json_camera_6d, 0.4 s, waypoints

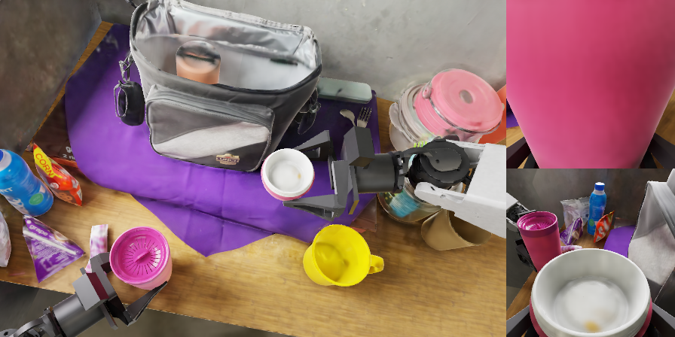R 56 15 481, -99 7 12, -1 -91 42, 75. L -179 173 549, 76 -42 49, 59 76 -26, 71. Camera 643, 16 -44 -88
{"right": {"position": [0.056, 0.015, 0.481], "rotation": [-0.135, -0.418, -0.898, -0.009, -0.906, 0.423], "gripper": 0.075}, "left": {"position": [-0.179, 0.173, 0.549], "rotation": [0.268, -0.486, -0.832, 0.592, 0.764, -0.256], "gripper": 0.071}}

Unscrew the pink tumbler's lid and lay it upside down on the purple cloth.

{"right": {"position": [0.093, 0.023, 0.532], "rotation": [-0.294, -0.370, -0.881, -0.090, -0.907, 0.410], "gripper": 0.033}, "left": {"position": [-0.179, 0.173, 0.549], "rotation": [0.268, -0.486, -0.832, 0.592, 0.764, -0.256], "gripper": 0.031}}
